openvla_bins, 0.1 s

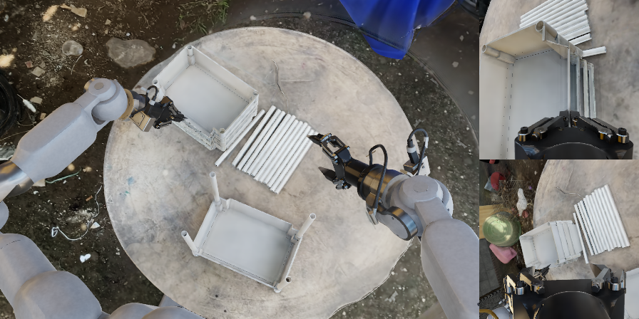R 166 -15 954, -45 -31 84, 38 78 49, 87. L -160 -122 1276, 53 7 84, -53 81 26, 2. Camera 1275, 0 -35 -94

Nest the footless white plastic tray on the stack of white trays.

128 128 128 128 128 128 255 128 129 129 128 128 128 0
